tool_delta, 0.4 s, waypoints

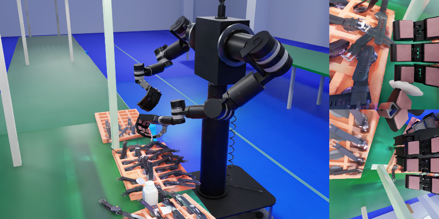R -108 742 2048, 53 75 -39, -41 -17 -89, 45, tips -26 92 160, -31 136 163, -36 158 141, -33 178 115. L -98 892 1918, 12 81 57, 99 -13 -3, 8, tips -18 -100 156, -32 -108 130, -40 -124 104, -38 -142 78. Camera 945, 0 34 94, 100 0 0

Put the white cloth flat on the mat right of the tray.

R500500500500500500499t500500500m500501501 L499500503500500500499t500500500i500500500m500500500r500500500
